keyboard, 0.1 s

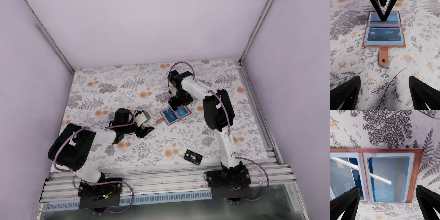R 70 875 520, 0 100 -1, 85 0 53, 79. L -105 871 413, 72 55 42, 51 -1 -86, 70. Camera 912, -2 87 50, 100 2 0

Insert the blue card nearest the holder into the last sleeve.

R> f2 x1 L> x1
